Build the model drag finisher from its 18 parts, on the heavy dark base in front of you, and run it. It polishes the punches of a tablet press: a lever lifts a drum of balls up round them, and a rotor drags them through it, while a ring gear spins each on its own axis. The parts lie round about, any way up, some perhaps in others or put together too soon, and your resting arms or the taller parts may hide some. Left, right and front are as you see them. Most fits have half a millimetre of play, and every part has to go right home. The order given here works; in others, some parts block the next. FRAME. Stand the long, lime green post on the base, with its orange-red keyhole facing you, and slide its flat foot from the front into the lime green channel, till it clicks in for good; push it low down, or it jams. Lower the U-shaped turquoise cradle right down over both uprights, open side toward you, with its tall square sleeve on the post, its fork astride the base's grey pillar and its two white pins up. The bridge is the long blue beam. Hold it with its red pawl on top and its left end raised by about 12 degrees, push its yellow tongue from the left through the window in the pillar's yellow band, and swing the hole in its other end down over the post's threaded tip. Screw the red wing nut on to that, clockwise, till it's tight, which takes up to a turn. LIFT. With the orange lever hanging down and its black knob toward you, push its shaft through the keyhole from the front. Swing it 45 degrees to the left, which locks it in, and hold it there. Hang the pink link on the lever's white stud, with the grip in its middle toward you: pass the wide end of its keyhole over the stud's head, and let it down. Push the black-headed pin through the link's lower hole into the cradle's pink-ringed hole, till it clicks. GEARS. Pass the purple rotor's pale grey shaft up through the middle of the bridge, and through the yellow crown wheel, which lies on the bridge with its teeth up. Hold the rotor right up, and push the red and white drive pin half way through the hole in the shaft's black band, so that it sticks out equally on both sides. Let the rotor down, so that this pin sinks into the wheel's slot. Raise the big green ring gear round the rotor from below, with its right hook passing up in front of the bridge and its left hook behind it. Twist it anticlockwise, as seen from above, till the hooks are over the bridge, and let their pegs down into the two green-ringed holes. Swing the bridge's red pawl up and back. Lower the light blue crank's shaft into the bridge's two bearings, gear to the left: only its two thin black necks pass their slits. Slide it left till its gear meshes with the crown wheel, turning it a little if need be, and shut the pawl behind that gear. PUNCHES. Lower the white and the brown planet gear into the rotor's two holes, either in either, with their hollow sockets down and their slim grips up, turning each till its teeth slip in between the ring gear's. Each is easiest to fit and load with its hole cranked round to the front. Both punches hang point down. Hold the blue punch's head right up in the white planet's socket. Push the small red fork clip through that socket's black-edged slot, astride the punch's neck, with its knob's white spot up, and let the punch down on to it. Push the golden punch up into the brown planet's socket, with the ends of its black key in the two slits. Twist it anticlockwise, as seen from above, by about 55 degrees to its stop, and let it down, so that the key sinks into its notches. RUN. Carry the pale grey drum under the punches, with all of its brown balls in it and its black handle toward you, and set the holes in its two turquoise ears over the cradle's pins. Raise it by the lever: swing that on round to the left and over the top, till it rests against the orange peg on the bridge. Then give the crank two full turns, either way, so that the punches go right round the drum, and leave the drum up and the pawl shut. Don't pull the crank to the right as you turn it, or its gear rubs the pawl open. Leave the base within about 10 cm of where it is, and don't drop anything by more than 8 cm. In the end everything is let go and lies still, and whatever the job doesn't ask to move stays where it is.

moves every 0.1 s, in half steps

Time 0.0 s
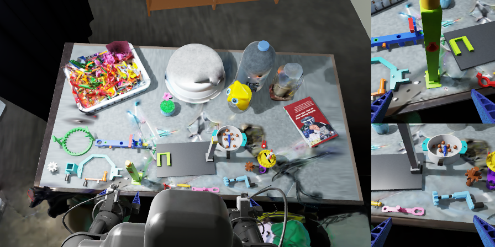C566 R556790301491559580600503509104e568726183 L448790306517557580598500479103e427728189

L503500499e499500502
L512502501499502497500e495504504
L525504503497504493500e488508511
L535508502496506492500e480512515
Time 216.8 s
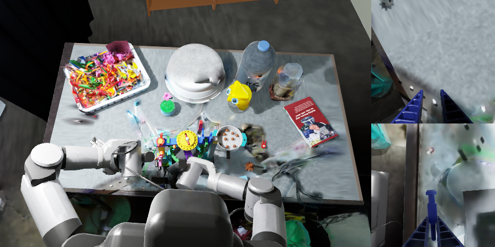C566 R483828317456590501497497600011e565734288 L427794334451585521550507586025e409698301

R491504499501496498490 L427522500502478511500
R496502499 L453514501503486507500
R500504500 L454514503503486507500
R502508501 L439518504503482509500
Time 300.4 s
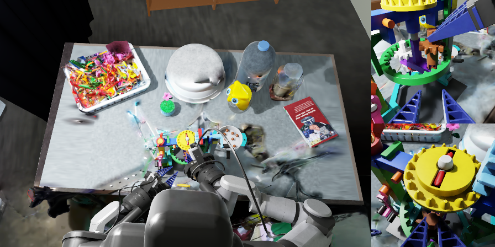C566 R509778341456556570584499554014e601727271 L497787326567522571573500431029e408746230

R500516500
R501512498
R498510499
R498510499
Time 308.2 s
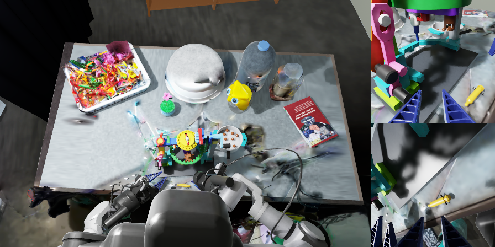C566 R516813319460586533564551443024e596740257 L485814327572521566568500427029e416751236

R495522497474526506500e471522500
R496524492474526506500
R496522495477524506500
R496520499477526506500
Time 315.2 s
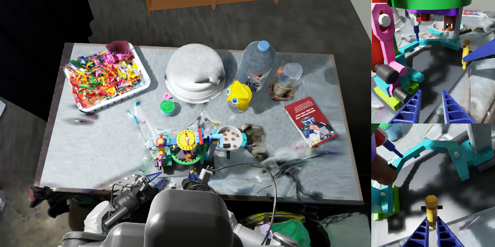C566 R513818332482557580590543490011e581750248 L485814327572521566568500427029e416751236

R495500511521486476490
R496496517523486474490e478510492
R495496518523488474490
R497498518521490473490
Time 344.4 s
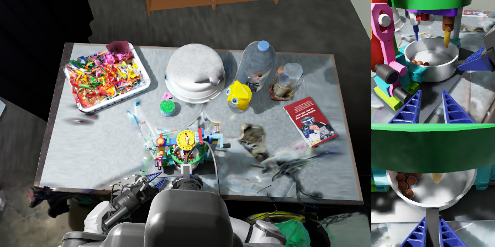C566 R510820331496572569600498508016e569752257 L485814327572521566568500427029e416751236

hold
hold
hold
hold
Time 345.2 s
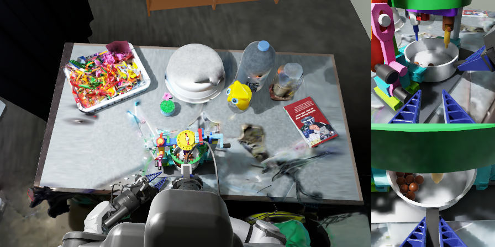C566 R510820331496572569600498508016e569752257 L485814327572521566568500427029e416751236

hold
hold
hold
hold
hold
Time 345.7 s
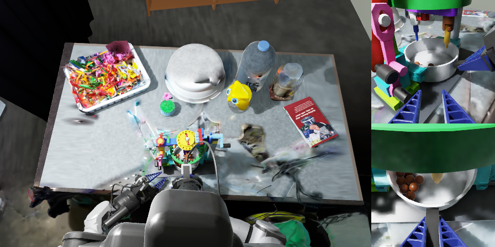C566 R510820331496572569600498508016e569752257 L485814327572521566568500427029e416751236

R500502500502500501514 L494494501491494489500
R500502500502500501514 L489488502480488479500
R500502500501500498511 L486488500477486477500
L486488500475484476500
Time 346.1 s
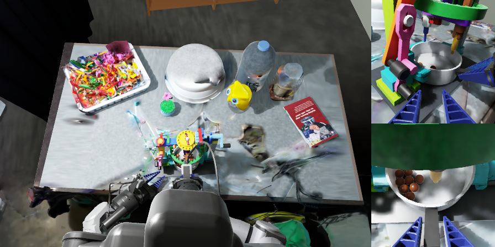C566 R510821331496572570600498508029e570752257 L483812328569520570573480434029e414750235

R503476482 L486488500475484476500
R508452467 L487488501477484477500
R508442474500502510500 L487490501477484477495
R508440491500506517500 L487490501477484477495
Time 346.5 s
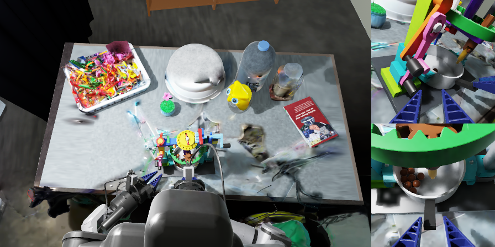C566 R511812327494571570600501507029e575751254 L480810329563521575574456449026e413749232

R522450500500510524500 L487490501477484477500
R528460502501512534500 L489488502477484477500
R537466503499514536500 L488488504475484476500
R535462505498514535500 L489488505475484476500
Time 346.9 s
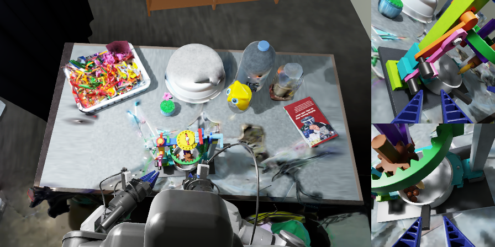C566 R516804327485570570598522500029e585748250 L477808329558523578570438466025e411747230

R535460505498514535500 L491488503477484477500
R534458507498514535500 L491488503477484477500
R534458507496514534500 L489488505477484477500
R536456508496514534500 L488486506477484477500
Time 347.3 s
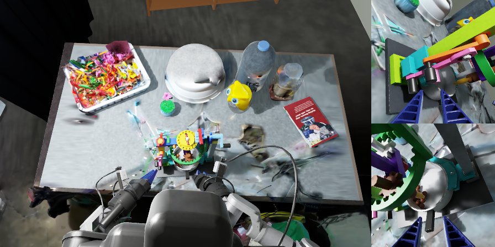C566 R524795328472566570587549488029e598740243 L475805331553528580559420489025e409746228

R536454508493514534500 L489488505479486478500
R538452509493514534500 L491490506480486479500
R537448513494514533500e538460473 L495494504487490486500
R536450511493514532500e535458473 L496494502495496494500
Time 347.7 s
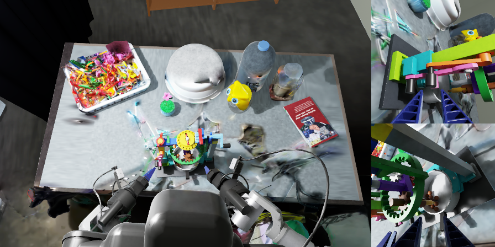C566 R531785329463562569570568477029e608731238 L474804331550531581550413503025e408745227

R538446512494514533500
R541446511494514533500
R541446511493516532500
R540444513493516532500
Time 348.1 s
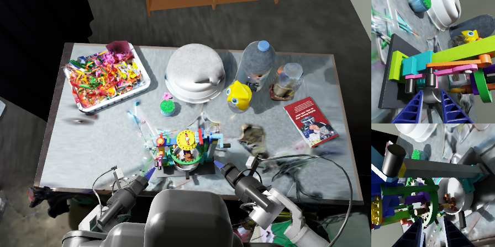C566 R538774331456556570548581466029e615720235 L473804331550531581549413504025e408745227

R539446515492514533500
R539452517491514530500
R527474514496510517500
R523482516495508514500
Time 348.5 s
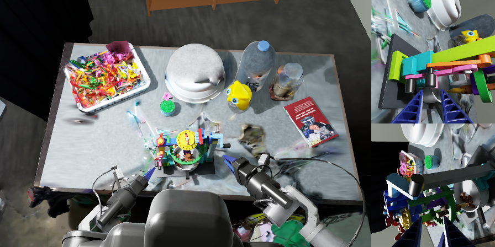C566 R544766334451551571529586459029e620709235 L473804331550531581549413504025e408745227

R525478517494510520500
R525478520495508518500
R515490510498504511500
R514494512497504508500
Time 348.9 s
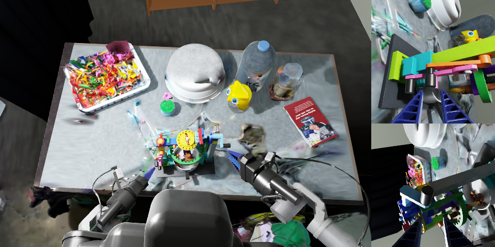C566 R547762336449547572518587455029e622702237 L473804331550531581549413504025e408745227

R512494511495506511500
R513494514496506509500
R510496510497504508500
R510494510498502506500
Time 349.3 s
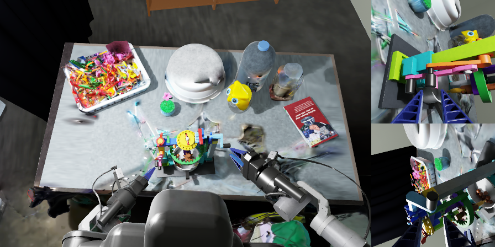C566 R549760338448546572510587452029e623699239 L473804331550531581549413504025e408745227

R509496508498502506500
R507498507499504504500e501494506
R505498506498504503500
R505498506497502505500
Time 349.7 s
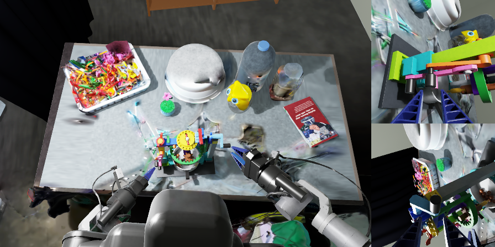C566 R550759340448545572506587451029e623697241 L473804331550531581549413504025e408745227

R504498505
R503502502
hold
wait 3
L508504510
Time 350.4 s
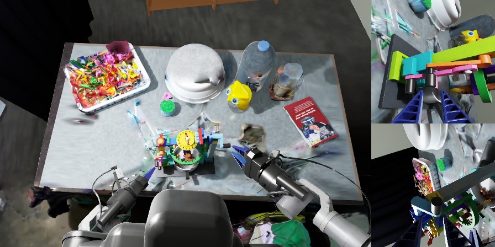C566 R551760340447545572505587450029e623695242 L473804332549531581549413504025e408745228

L514510519
L517514524500498500500
L517514524
L510508514502498501484
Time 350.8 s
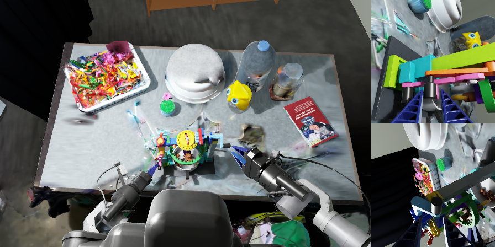C566 R551760340447545572505587450029e623695242 L476805336549531582549413504025e411748231

L504504505502500501484
L503500499500500500491
L503500499500500500493
L503500499500500500493
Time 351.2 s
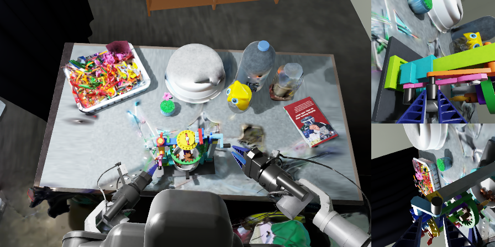C566 R551760340447545572505587450029e623695242 L476806337548532582549413504016e412748231

L503500499500500500493
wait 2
L484490499
L466480496
L458470498
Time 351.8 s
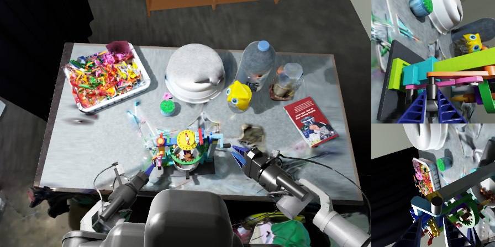C566 R551760340447545572505587450029e623695242 L472804336548532582550413505016e408746230

L461466497
L467460499
L472456498
L478452500
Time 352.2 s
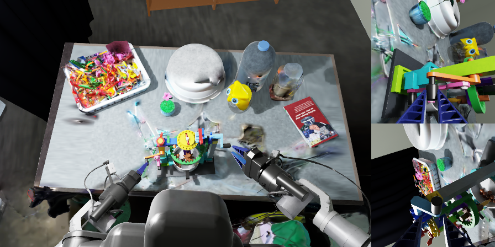C566 R551760340447545572505587450029e623695242 L466797335548532582550413505016e402740228

L483448500
L489444502
L496442502
L505440503
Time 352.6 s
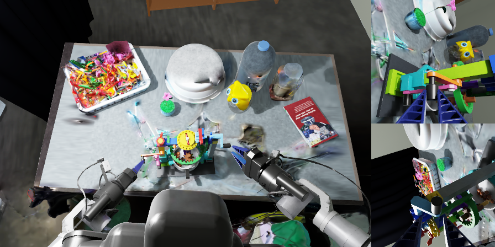C566 R551760340447545572505587450029e623695242 L463788335548533582550414506016e397736226

L509440504
L518440505
L524440504
L533440506505502496490
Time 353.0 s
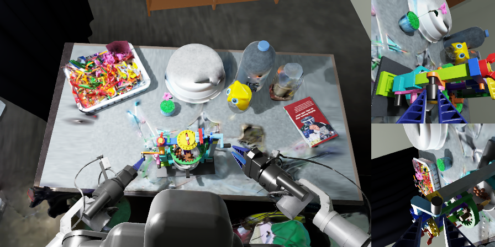C566 R551760340447545572505587450029e623695242 L465779335547534582551414506016e397735225

L541442507503502495490
L548448504
L554454503503502495490
L552472502
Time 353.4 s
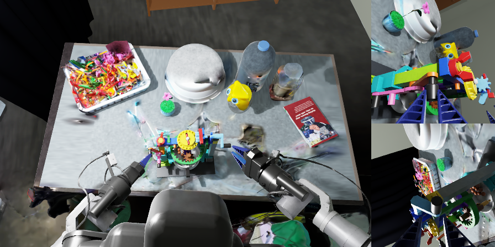C566 R551760340447545572505587450029e623695242 L474770336548531582549413504016e400739226

L549480502e520522521
L548488504e520522524
L548494504
L528498502
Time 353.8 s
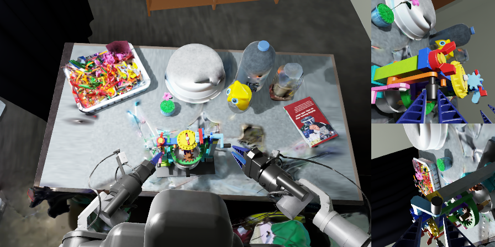C566 R551760340447545572505587450029e623695242 L483767337548531582549413504016e406744229

L523502501
L528504502
L529506503
L518504503
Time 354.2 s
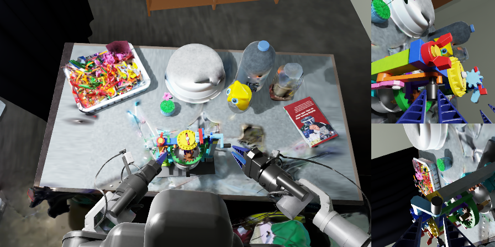C566 R551760340447545572505587450029e623695242 L488768338548531582549413504016e410747230

L513504502
L513506502
L513506502
L512504501
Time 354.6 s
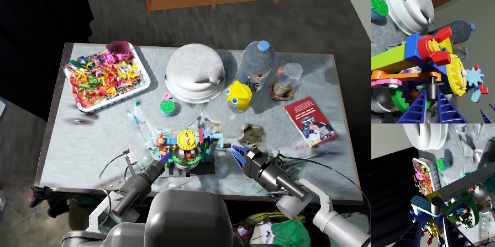C566 R551760340447545572505587450029e623695242 L491769338548531582549413504016e413748230

L506502502
L506504502
L509504501
L509504501
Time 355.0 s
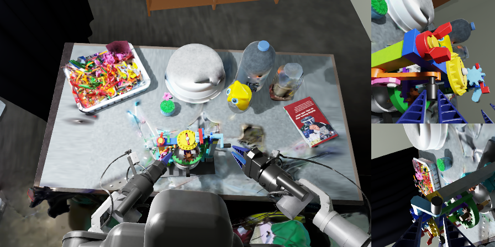C566 R551760340447545572505587450029e623695242 L492769338548531582549413504016e414749230

L504502501
hold
hold
hold
R494506508 L502500501500502500514
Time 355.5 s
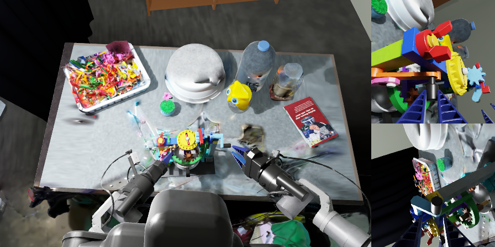C566 R550760340447545572505587450029e623696243 L493769338548531582549413504017e415749230

R489514516 L500500500500502500515
R486516520 L500502500500500500511
R488516521
R488516521 L483492476
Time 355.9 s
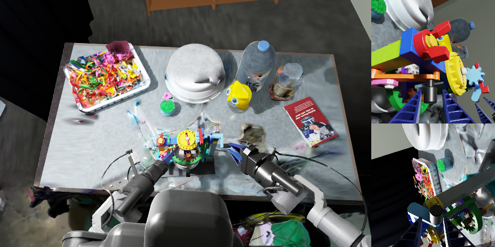C566 R548763344447545572505587450029e622701245 L492769337549531582549413504029e414749230

R486518520e490538510 L468482451
R492510512e493528503 L478484465
R498500506500502500482 L480484469
R502500501501502498482 L475480463
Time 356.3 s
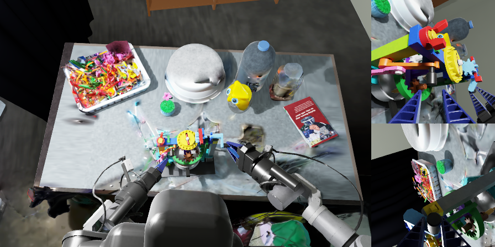C566 R546764347448545573506587450019e621707246 L487766329549531582549413504029e409744223

R501500498500500500489e502492504 L480488472
R500500500500500500494e503484509 L492494487
R500500500501500498494 L493494493
R498510511500500500494 L495494497
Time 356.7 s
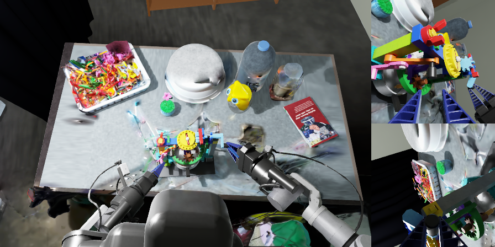C566 R546765347448545573505587450017e620707247 L485765326549531582549413504029e407741219

R496518519500500500504
R497520522
R497510515
R498504513
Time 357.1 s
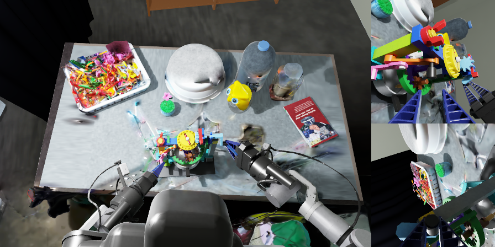C566 R546768350448545573505586450017e619708250 L485765326548531582549413504029e407741218

R497502515
R497500515
R498500513
R498498513
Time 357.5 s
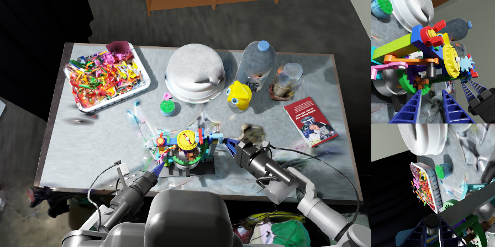C566 R546769353449546573505586450017e619709253 L485764326549531582549413504029e407741218

R498498513
R496498512
R498498511
R498498506
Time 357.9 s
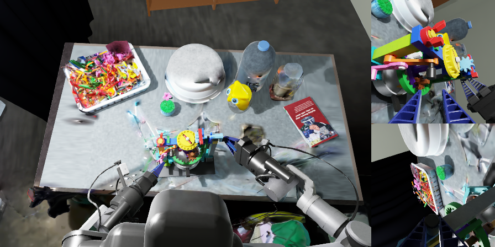C566 R546769355449545573505586450017e618708255 L485764326549531582549413504029e407741218

R499498502
hold
hold
hold
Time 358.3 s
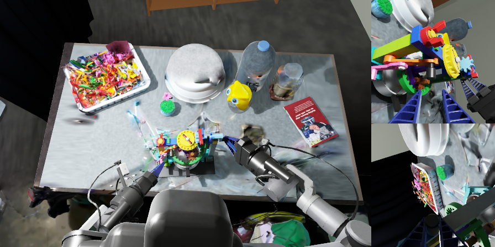C566 R546769355448545573505587450017e618708256 L485764326549531582549413504029e407741218

hold
R498492520
R497486539
R496470544
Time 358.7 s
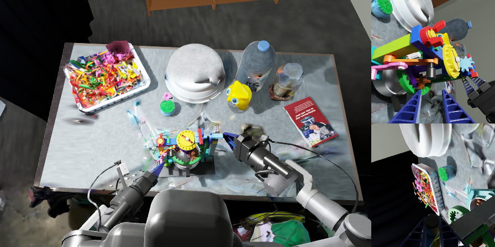C566 R545768359448545573505586450017e618706260 L485764326549531582549413504029e407741219

R495462538
R497454525
R499446516e505458513
R499452497
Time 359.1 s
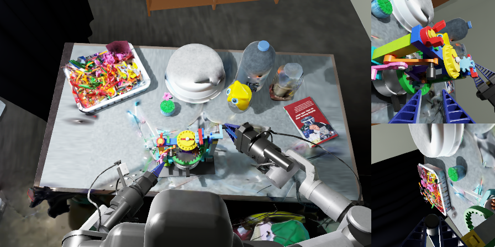C566 R545758364448545573505587450017e618699263 L485764326549531582549413504029e407741219

R500456486
R502462472
R502468465
R502480458
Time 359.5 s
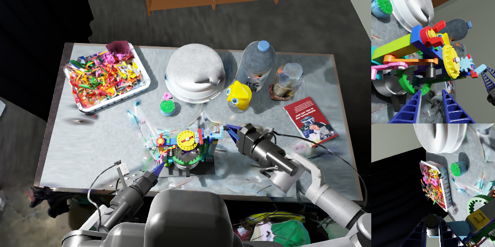C566 R545751358448545573505587451017e621695258 L485764326549531582549413504029e407741219

R503488453
R504504452
R503514453
R503528461
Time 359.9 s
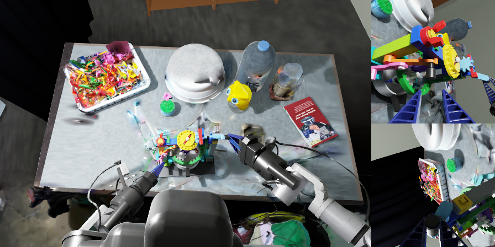C566 R546752349448545573506587451017e622696249 L485764326549531582549413504029e407741219

R502538465
R501548477
R500552486
R501552503
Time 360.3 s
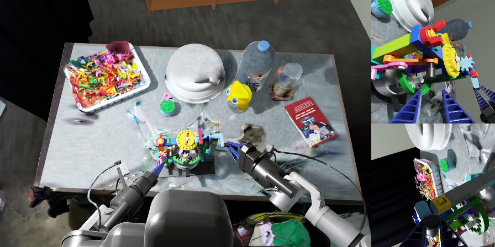C566 R546761346448545573505587451017e621703246 L485764326549531582549413504029e407741219

R499548516
R498538530
R497528539
R495514545
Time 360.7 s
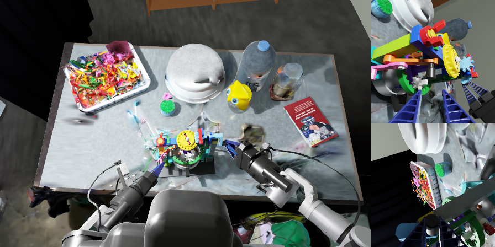C566 R546769351448545573505586450017e619707252 L485764326549531582549413504029e407741219

R495504550
R495488550
R496476548
R496462541
